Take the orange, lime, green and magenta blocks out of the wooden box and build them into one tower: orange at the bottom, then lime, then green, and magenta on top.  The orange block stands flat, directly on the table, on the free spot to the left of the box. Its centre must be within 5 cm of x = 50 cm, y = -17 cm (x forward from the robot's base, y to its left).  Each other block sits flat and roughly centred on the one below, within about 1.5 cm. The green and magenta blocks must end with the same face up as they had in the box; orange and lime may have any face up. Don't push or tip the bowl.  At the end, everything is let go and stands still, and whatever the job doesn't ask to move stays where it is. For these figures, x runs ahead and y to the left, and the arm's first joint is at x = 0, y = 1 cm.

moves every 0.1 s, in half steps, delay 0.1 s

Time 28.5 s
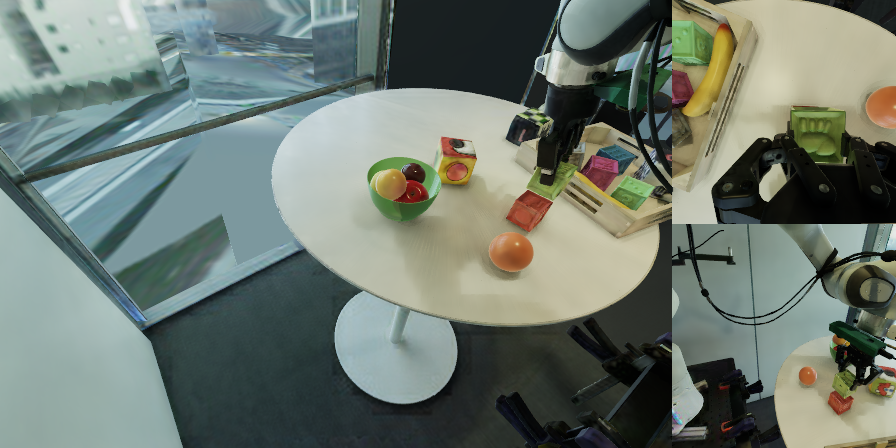C546 R603596377515597482426499433049e621470290

R491528504
R490526506
R490528506
R489528507
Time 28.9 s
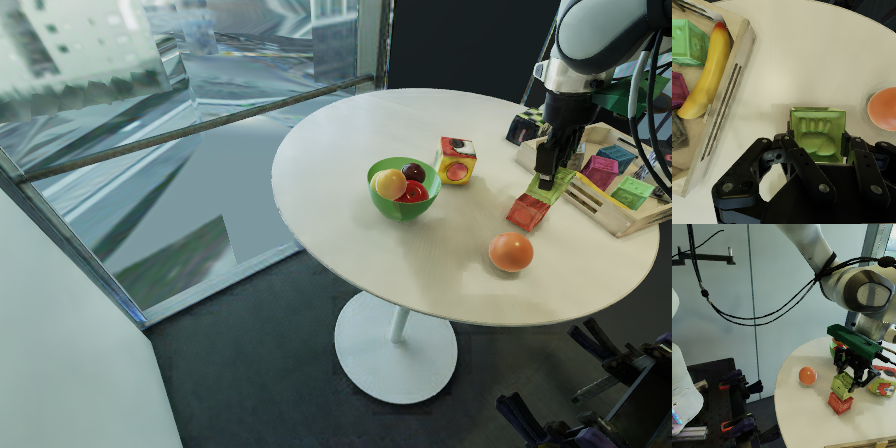C546 R603599377515597482426499433049e621470290

R489528507
R489526507
R489524507
R489518507
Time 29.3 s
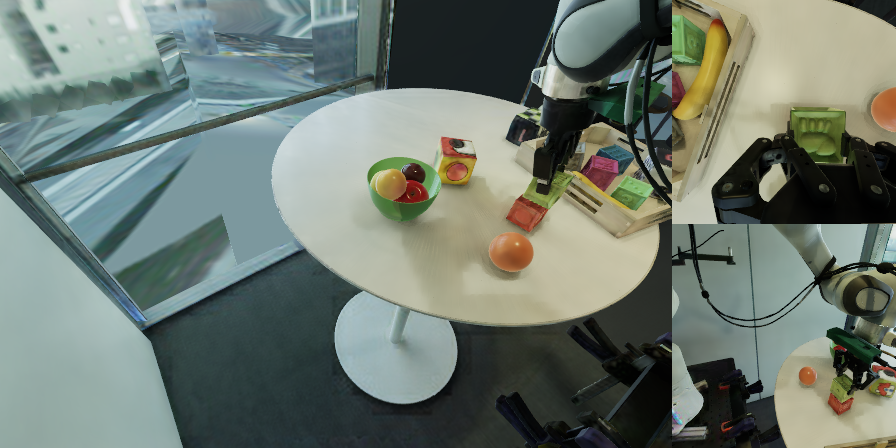C546 R603601377515597482426499433049e620471291

R490514506
R490512506
R490510506
R491510504
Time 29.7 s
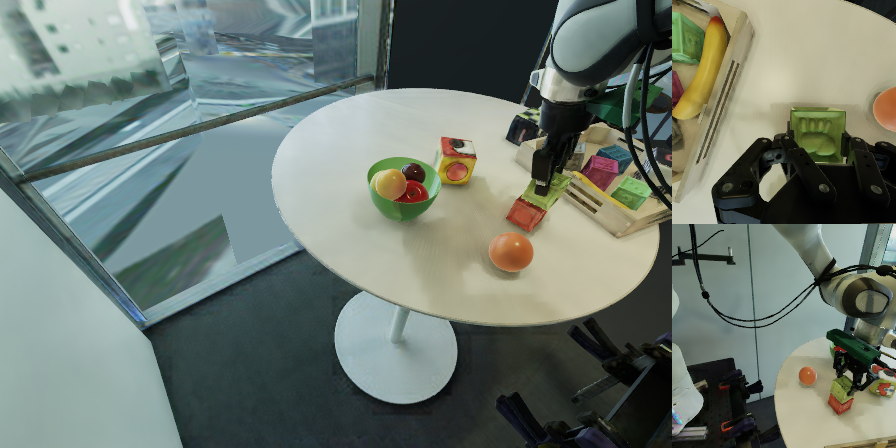C546 R603602377515597482426499433049e620471292

R492508502
R495504501
hold
hold
